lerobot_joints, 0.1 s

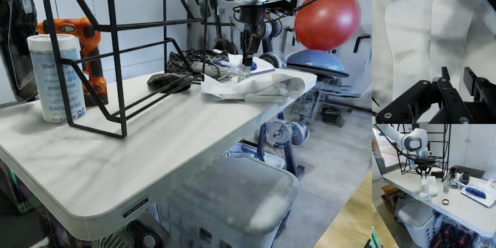R joints 12 5 -16 -124 2 130 -60, 543 -37 129, -1 0 -100, -81 59 1, 27. Camera 64 648 280, 68 -60 -42, -66 -75 1
{"j1.pos": 12.3, "j2.pos": 5.2, "j3.pos": -16.3, "j4.pos": -124.3, "j5.pos": 2.1, "j6.pos": 129.6, "j7.pos": -59.7, "grip.pos": 30}

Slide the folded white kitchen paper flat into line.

{"j1.pos": 13.2, "j2.pos": 5.8, "j3.pos": -15.6, "j4.pos": -127.6, "j5.pos": 2.0, "j6.pos": 133.7, "j7.pos": -56.6, "grip.pos": 30}
